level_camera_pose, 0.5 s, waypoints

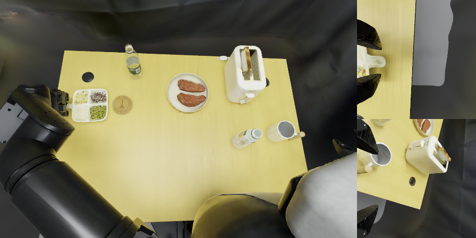R 644 622 137, -31 58 75, 92 -2 39, 92. L -460 839 295, -24 95 21, -3 -23 97, 45. Camera 866, 7 96 28, 100 -7 0
R661655284469558575592498539092 L385710324476595521497477597045

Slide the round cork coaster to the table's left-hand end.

L387704323476595521498477597046
